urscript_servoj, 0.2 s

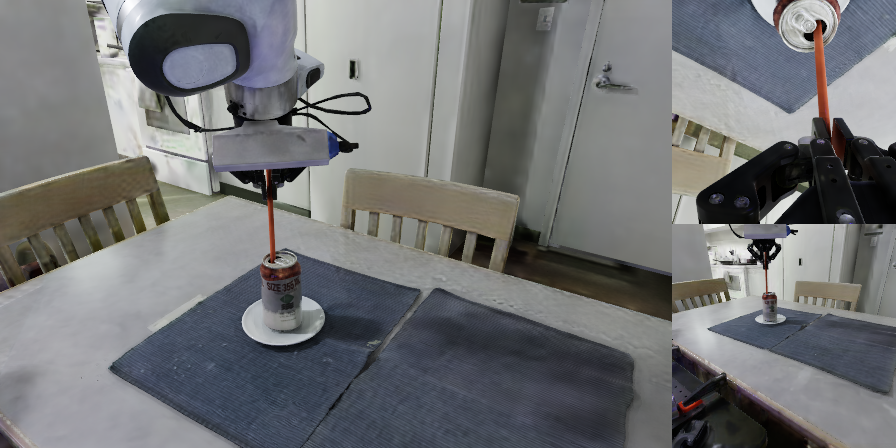R joints 3 3 3 -133 40 155 -71, 590 81 236, 35 31 -88, -65 76 1, 7. Camera 107 -361 487, 75 50 -43, 55 -83 0
servoj([0.0582, 0.0502, 0.0441, -2.3294, 0.7057, 2.7101, -1.2307])
rq_move(233)

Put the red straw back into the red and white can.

servoj([0.0524, 0.0992, 0.0546, -2.3512, 0.8011, 2.7639, -1.3347])
rq_move(255)
